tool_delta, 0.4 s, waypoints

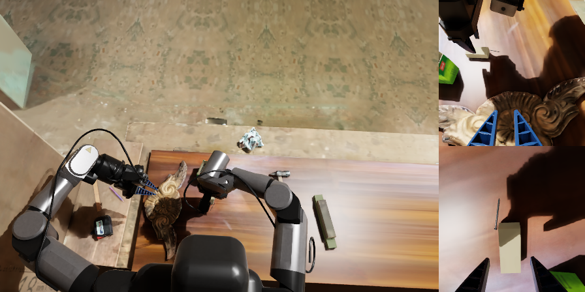R -7 1240 340, -1 100 -5, -94 1 34, 40. L -227 1099 313, 74 64 -20, -26 0 -96, 15. Camera 1326, 2 91 41, 100 -2 0

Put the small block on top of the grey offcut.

R496500527500500501500 L500500500500500500501
